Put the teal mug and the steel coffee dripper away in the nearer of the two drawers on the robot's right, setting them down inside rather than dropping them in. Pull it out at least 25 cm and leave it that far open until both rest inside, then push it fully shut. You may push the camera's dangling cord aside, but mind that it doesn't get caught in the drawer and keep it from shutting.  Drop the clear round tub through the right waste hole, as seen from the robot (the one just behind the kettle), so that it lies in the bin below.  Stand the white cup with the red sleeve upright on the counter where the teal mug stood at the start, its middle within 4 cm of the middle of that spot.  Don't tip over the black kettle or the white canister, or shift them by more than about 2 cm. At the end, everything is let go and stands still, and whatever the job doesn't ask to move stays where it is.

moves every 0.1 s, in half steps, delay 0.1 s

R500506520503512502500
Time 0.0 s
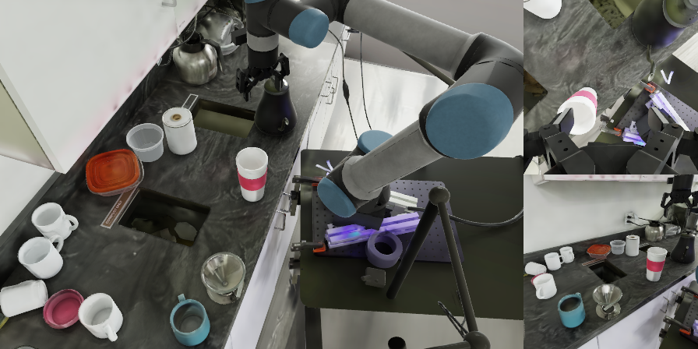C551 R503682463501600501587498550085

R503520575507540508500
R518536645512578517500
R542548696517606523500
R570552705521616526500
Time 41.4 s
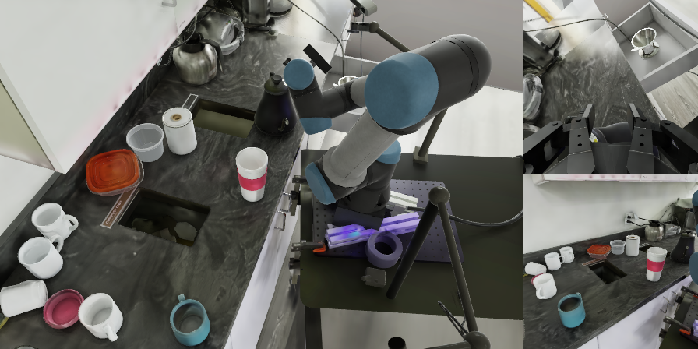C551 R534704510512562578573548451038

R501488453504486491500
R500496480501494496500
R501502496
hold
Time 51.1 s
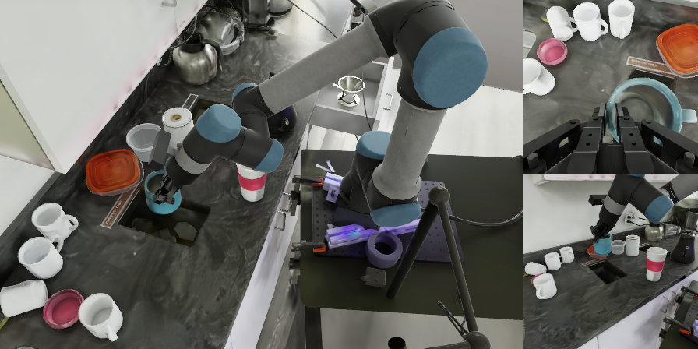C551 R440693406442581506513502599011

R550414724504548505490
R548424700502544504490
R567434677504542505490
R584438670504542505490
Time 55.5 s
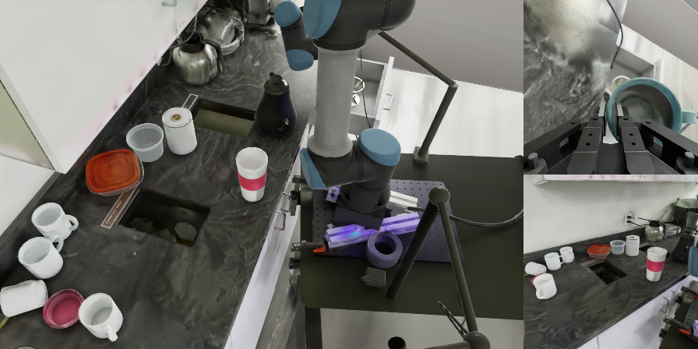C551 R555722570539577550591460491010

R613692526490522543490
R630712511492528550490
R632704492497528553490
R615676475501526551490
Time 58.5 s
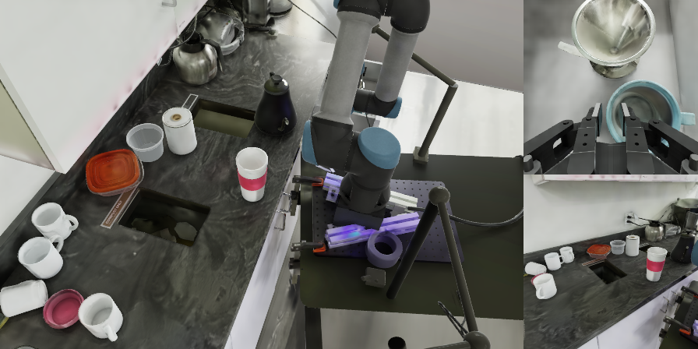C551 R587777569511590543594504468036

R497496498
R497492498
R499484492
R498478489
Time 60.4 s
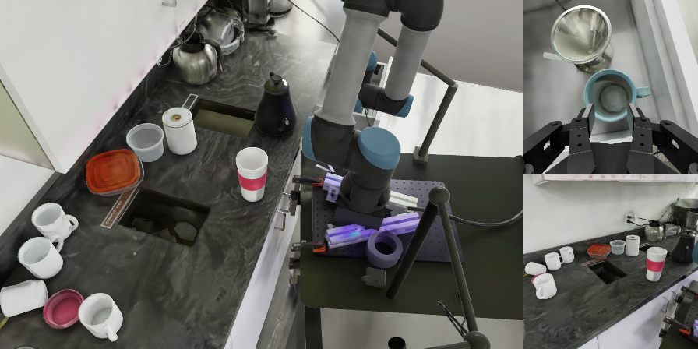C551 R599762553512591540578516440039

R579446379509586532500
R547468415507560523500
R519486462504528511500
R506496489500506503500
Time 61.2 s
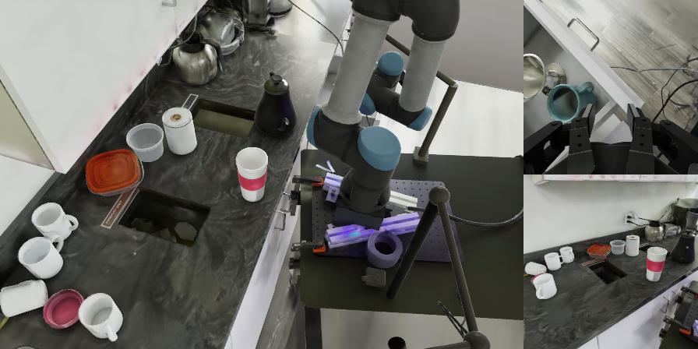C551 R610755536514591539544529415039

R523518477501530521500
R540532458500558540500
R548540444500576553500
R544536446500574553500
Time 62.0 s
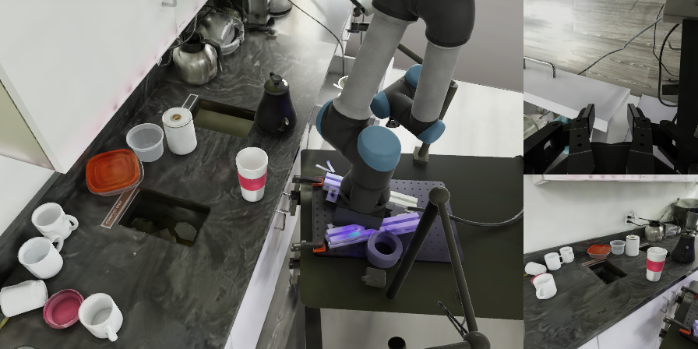C551 R619762526500593536485536408039

hold
hold
hold
R498510499
R500520497
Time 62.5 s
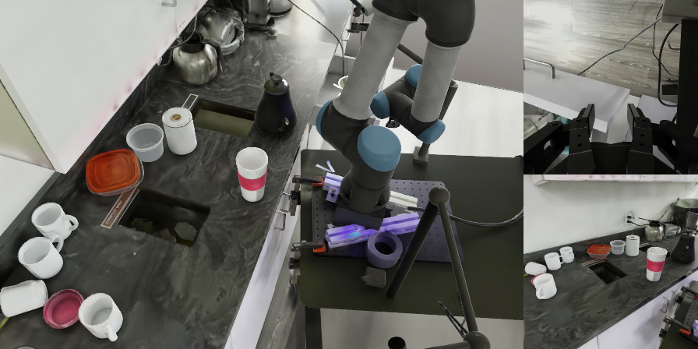C551 R619762525500593536484535408039

R498528499
R494530501
R493530502
R492528501
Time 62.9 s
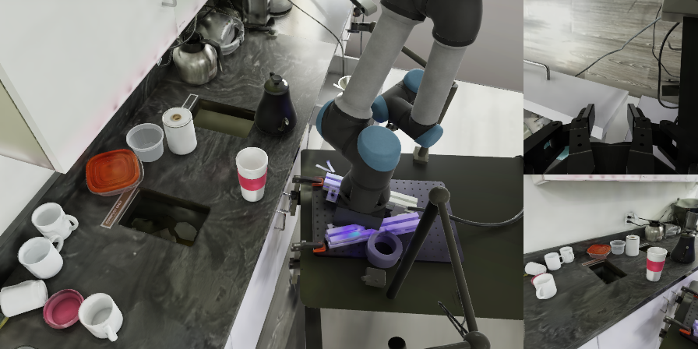C551 R619768526500593536484535408039

R489524502
R485524503
R484516505
R486508505
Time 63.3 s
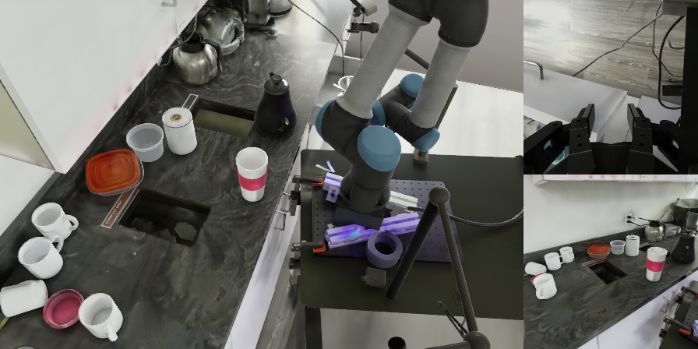C551 R617771526500593536484535408039

R484502505500496503500
R480504507501494506500
R474506511501494506500
R470506513501494506500
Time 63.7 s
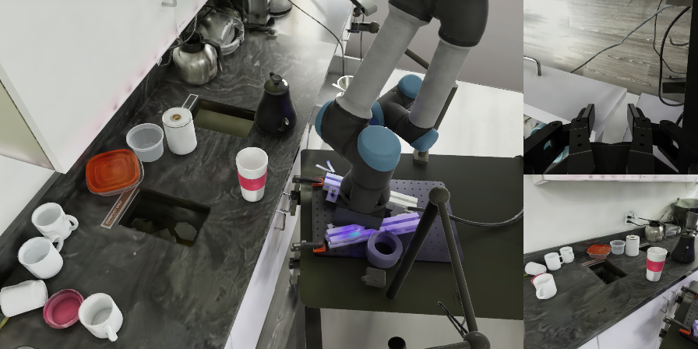C551 R614772527497593536485535408039

R470506513501492506500
R469506511501492508500
R469506511501492508500
R467506513501492508500
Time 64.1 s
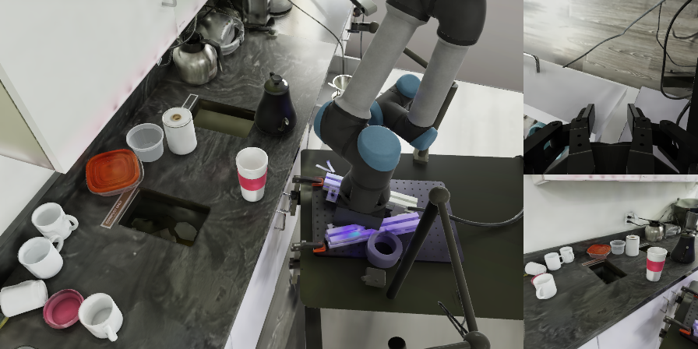C551 R609772529491593536488535407039

R469506514502492507500
R467506513502492507500
R467506513501492508500
R467506513501492508500
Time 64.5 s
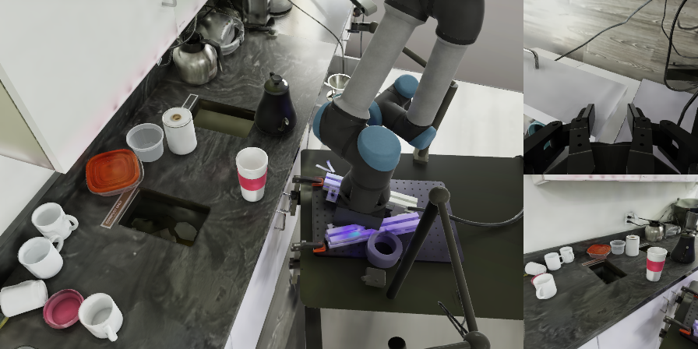C551 R604773531486592537490536407039

R467508513501492508500
R467506513502492507500
R467506513501492506500
R467506513502492507500
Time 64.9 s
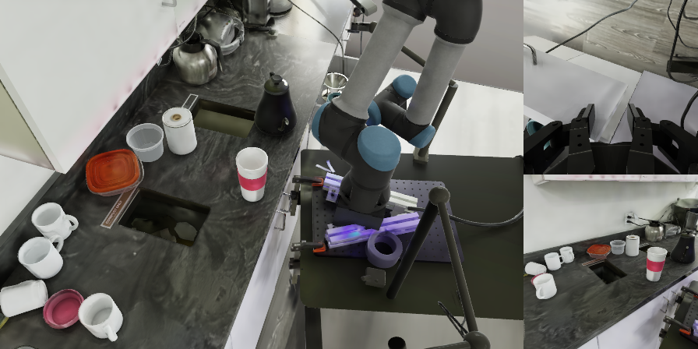C551 R600774534481591537493537407039

R467508513502492507500
R467508513502492507500
R467506513502492507500
R469506511502492507500
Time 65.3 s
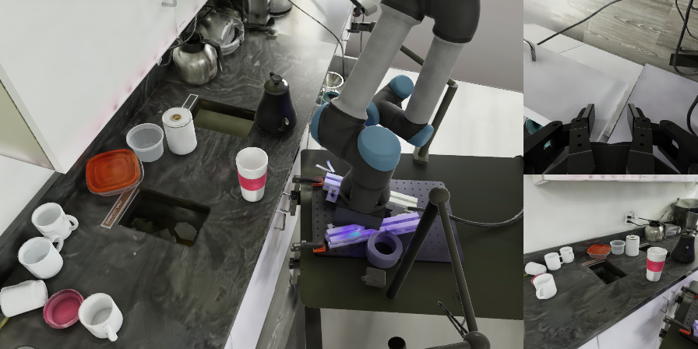C551 R595775536476589538495538408039

R469506511502492507500
R467508513502492507500
R467508513502492507500
R467508513501492508500
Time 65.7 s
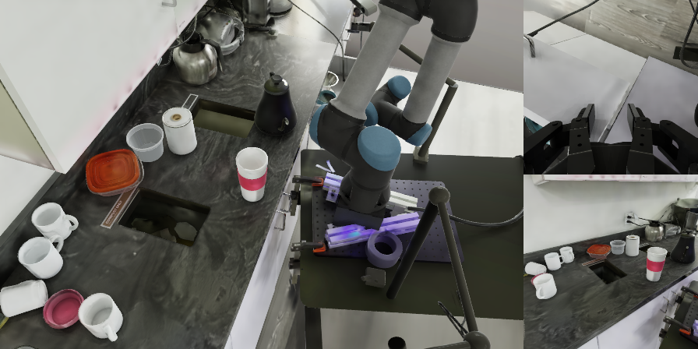C551 R590776538471588538497539408039

R469506511502492507500
R467506513502492507500
R467506513504492508500
R467506513504492508500
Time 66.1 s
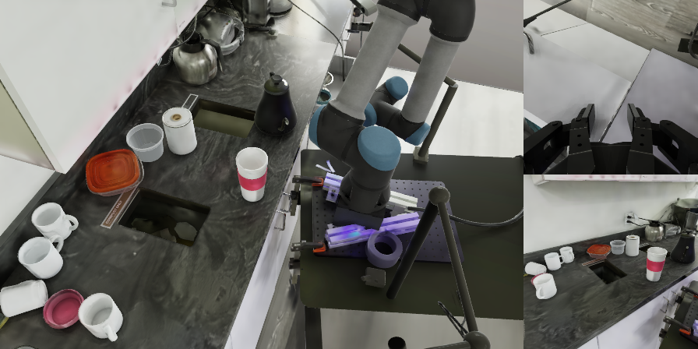C551 R585777540465586539500541409039

R469506511504492508500
R467508510502492507500
R467508513502492507500
R466508512502492507500
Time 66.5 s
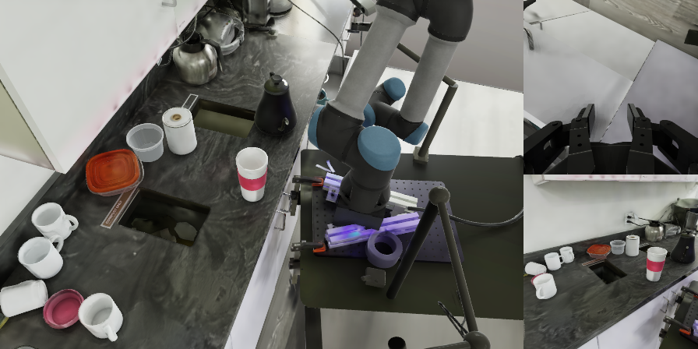C551 R581778542461584539501543410039

R467506513504492505500
R466506512504492505500
R467506513505492506500
R467508513504492508500
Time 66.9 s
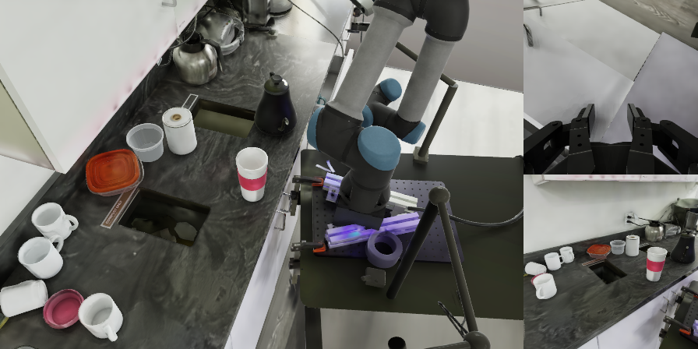C551 R576779544456581539504545411039

R469508511504492508500
R469508511502492507500
R467506510505492506500
R467506513505492506500
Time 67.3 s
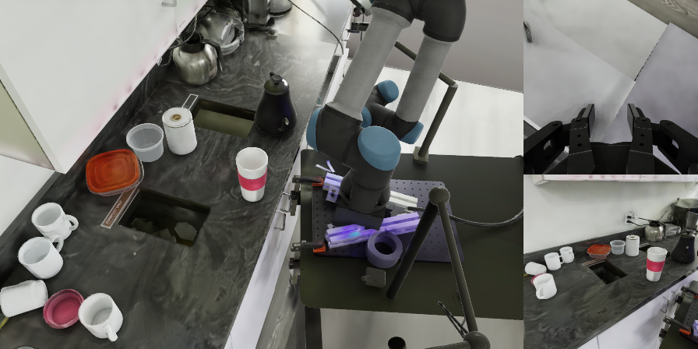C551 R570780547451578539506548412039

R466506512505492506500
R467508513502492507500
R466508512505492506500
R467508513505492506500
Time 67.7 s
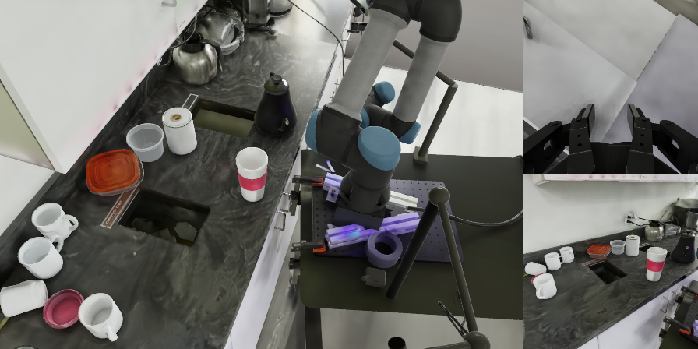C551 R565781549446575539508551414039

R467506510505492506500
R470506510504492505500
R478506506502494504500
R480506507502496504500
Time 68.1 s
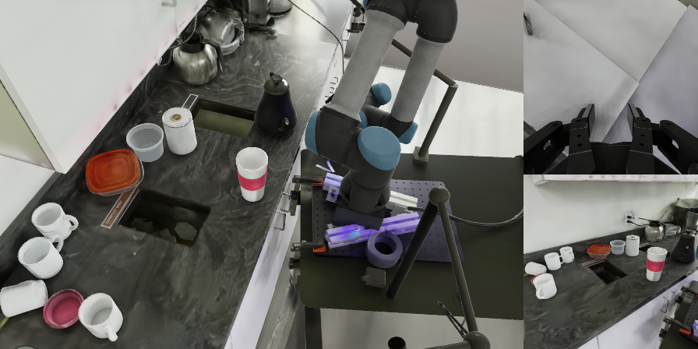C551 R561781551443572539509553416039

R480506507502496504500
R481504505502496504500
R483504502502496504500
R485504503
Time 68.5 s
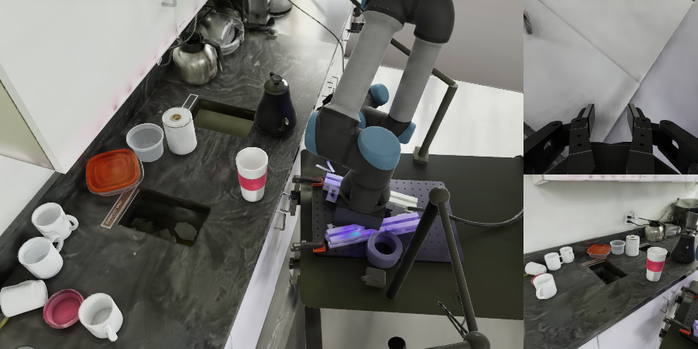C551 R559782552441570539509554416039

R485504503503496502500
R488502503
R492502501
R494502501
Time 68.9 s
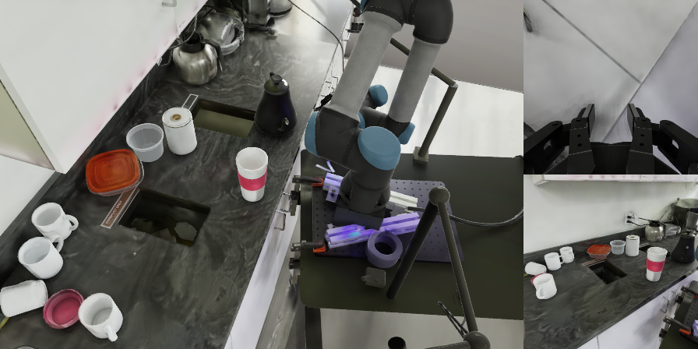C551 R558782552440570539510555417039

R498500499
R502498497
R509494494
R515488494
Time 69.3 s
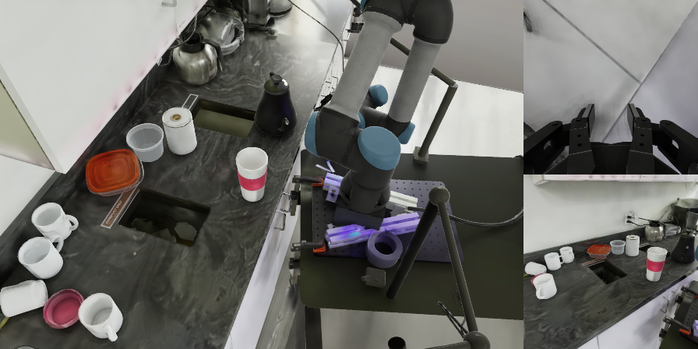C551 R558782552439570539510555417039

R516480495
R516474495
R512482497
R507492498
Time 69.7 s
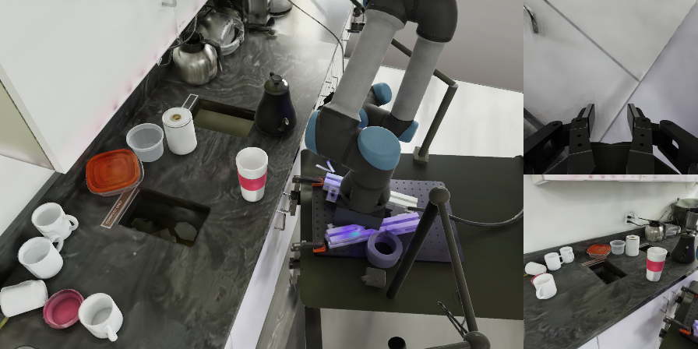C551 R561779551439570539510555417039

R502500501
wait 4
R511488498502500497500
R532460494507496488500
R556426482511490476500
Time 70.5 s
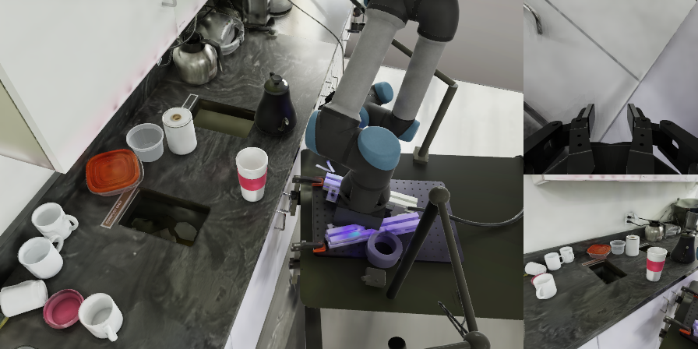C551 R563776551441570539512556418039

R566408473513488467500
R562414465513488467500
R542440472508492476500
R521472483504496488500
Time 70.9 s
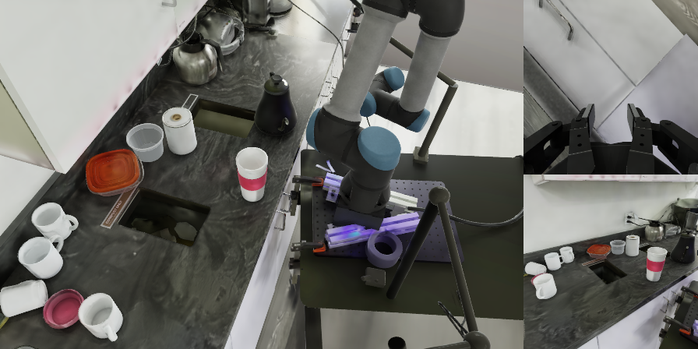C551 R573762545452577541529558424039

R506492495
hold
hold
hold
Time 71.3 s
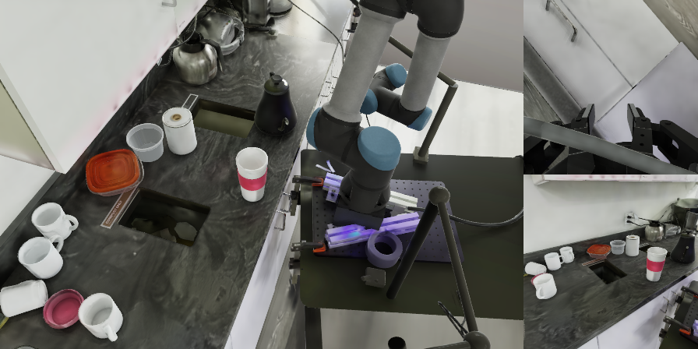C551 R574761545453578541530558424039

R495494504501496498500
R474476511503486492500
R444448518507470480500
R407416522512456471500
R375386518520446465500
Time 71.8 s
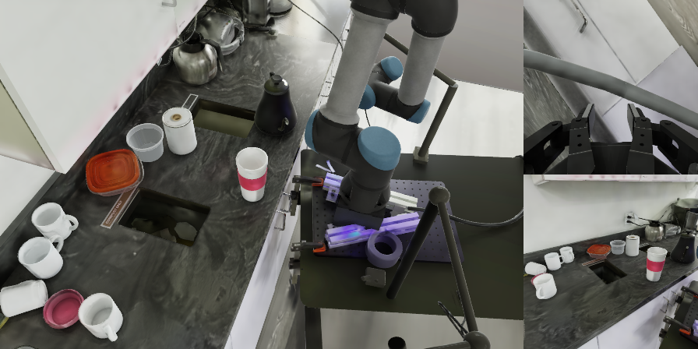C551 R563751548455582536550557435039

R348358508524440463500
R328336485529438462500
R320320458532438464500
R323318428534440468500
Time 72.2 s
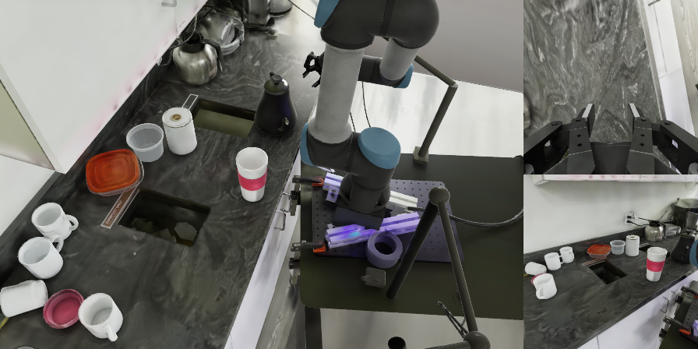C551 R533722544461585535581550469039

R342326410535444474500
R370346400531454479500
R402378410525464487500
R440422437516478492500
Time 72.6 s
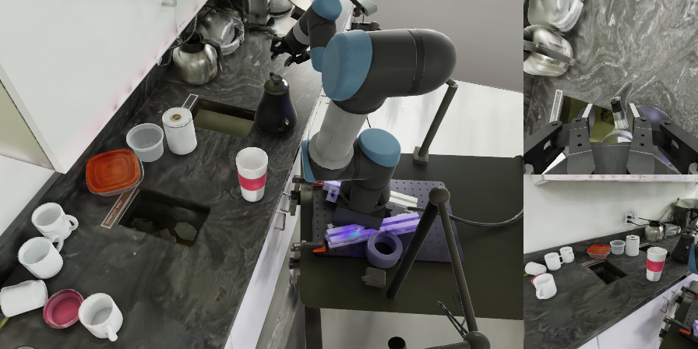C551 R512696528461583540591542501039

R473464469507488498500
R492488491
R497496498
R496498499
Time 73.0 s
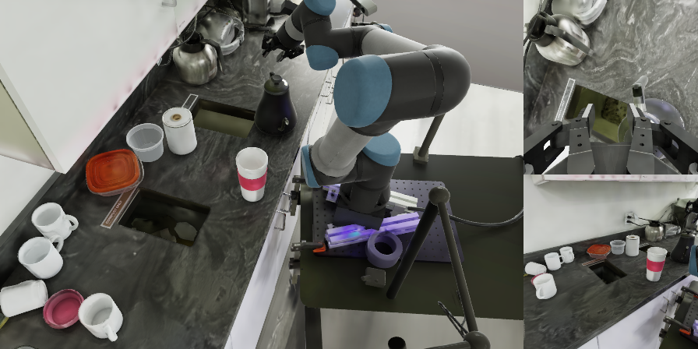C551 R510693526460583540591541505039

R496498499
hold
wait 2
R491500496501496498500
R469502484504486495500
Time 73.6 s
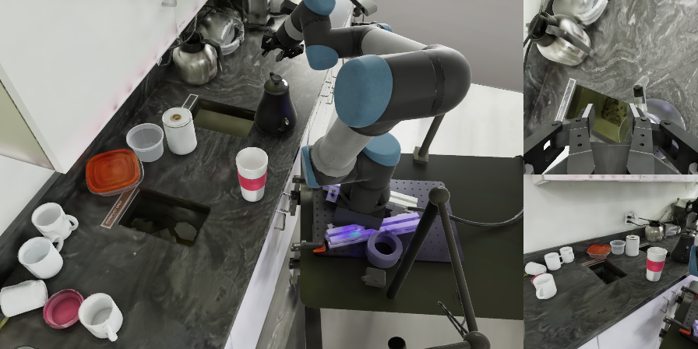C551 R509693525460583540591541505039

R437504467504468491500
R404506447508452486500
R379508425511438483500
R361512402513428480500
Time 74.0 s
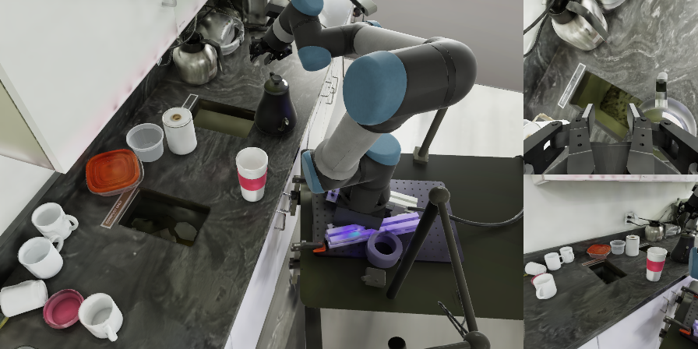C551 R491694515457584532588532536039

R353514380516418479500
R348518359519414479500
R356520342519414482500
R366522332519416482500
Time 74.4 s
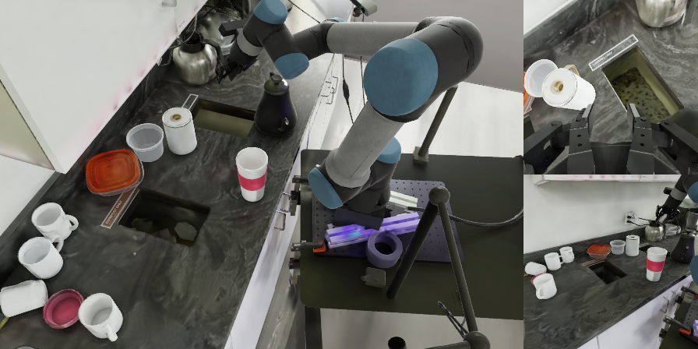C551 R465697489454587517560516579039

R385522331519420485500
R405524337518426486500
R426522356516438489500
R449516386512452494500
